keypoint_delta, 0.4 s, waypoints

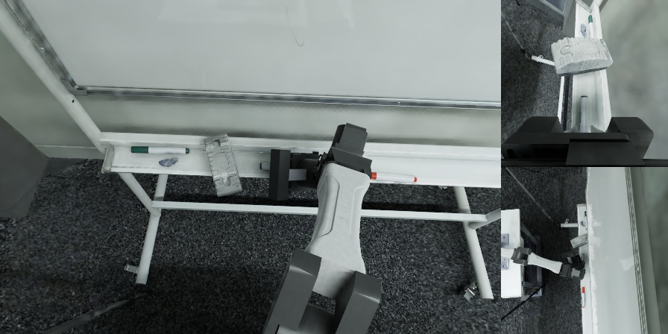R 97 665 331, -58 68 45, 5 -52 85, 27. Camera 695, 1 89 45, 100 -1 0

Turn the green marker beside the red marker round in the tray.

R500503499500497505499501497
